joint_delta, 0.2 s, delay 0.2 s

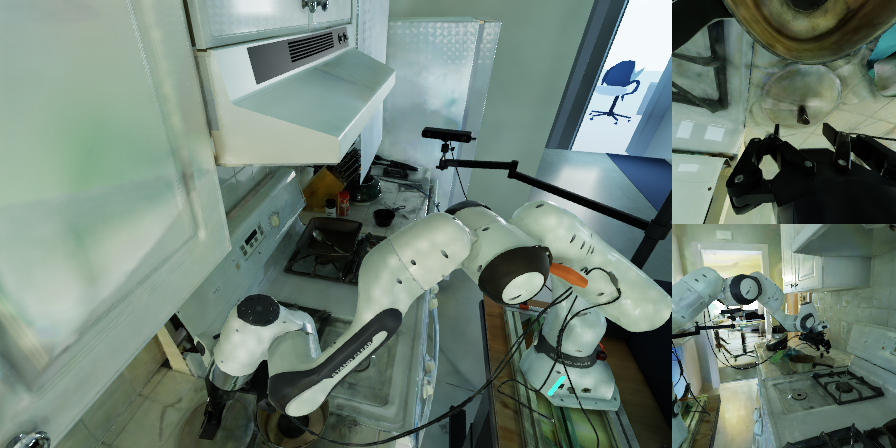R joints 29 53 -3 -74 -3 152 12, 760 381 68, 40 15 -90, -34 94 0, 78. Camera 392 683 803, 23 -81 -54, -96 -27 0

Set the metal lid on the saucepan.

R506510498490496519509446
